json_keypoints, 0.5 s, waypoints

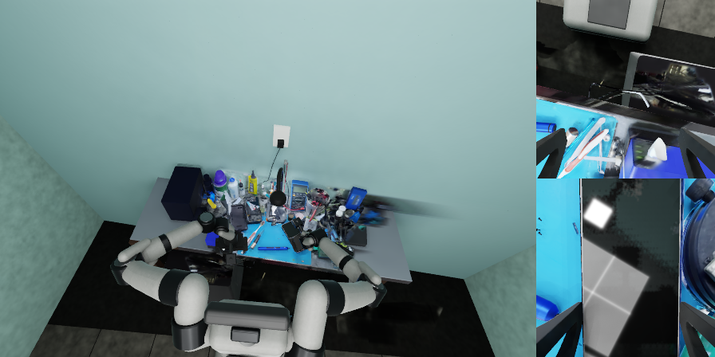R 453 -183 28, 35 21 -92, 51 -86 0, 75. L 321 123 140, -18 -2 -98, -18 98 1, 89. Camera -100 -36 1203, 63 2 -78, 7 -100 3
{"right": {"points": [411.7, -207.4, 137.4, 428.8, -141.7, 27.7, 477.3, -223.4, 27.5]}, "left": {"points": [342.1, 125.6, 257.8, 310.5, 176.3, 140.3, 330.5, 69.2, 139.2]}}

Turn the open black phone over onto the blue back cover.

{"right": {"points": [411.7, -207.5, 137.5, 425.8, -135.5, 27.8, 481.9, -230.1, 28.0]}, "left": {"points": [342.7, 124.7, 258.7, 311.2, 175.6, 141.1, 331.3, 67.5, 140.3]}}
